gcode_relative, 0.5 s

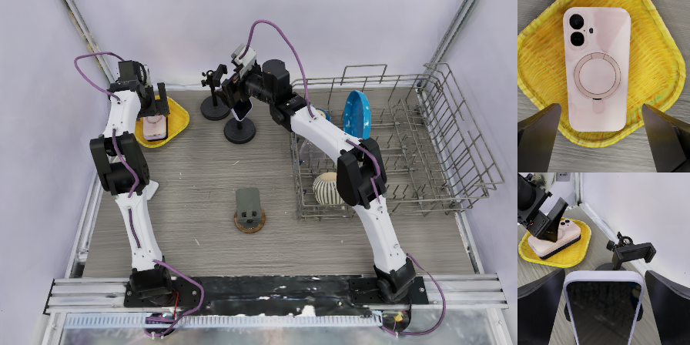R 547 126 249, 59 80 -8, 80 -58 13, 86. L 562 399 86, 56 8 -83, 16 -99 1, 86. Camera -173 32 968, 50 1 -87, -1 -100 -1

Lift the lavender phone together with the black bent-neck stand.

T1 G91 G1 X-0.5 Y0.0 Z-0.7 A0.0 B0.1 C0.2 S87.0
T2 G91 G1 X-0.2 Y-1.6 Z-0.7 A0.0 B0.0 C0.0 S87.0
